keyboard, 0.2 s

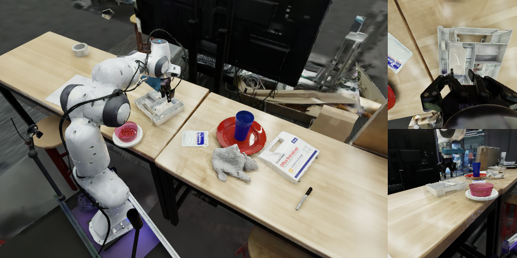R -153 875 965, 0 100 -1, -68 1 73, 50. Camera 959, 0 76 65, 100 0 0

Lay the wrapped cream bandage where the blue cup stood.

> w1
